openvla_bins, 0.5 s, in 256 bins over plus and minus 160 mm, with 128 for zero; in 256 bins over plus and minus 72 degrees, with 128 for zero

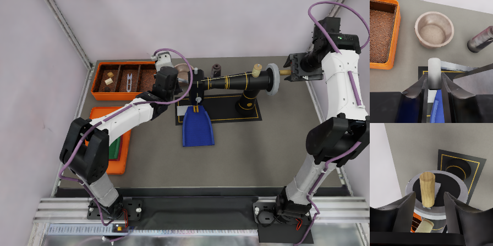R 383 -188 790, 14 4 99, 5 100 -4, 43. L -45 -166 869, 8 -60 80, 96 -16 -21, 17. Camera 858, -4 -49 -87

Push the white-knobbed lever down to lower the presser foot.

128 128 131 128 128 128 110 128 153 166 127 169 100 5
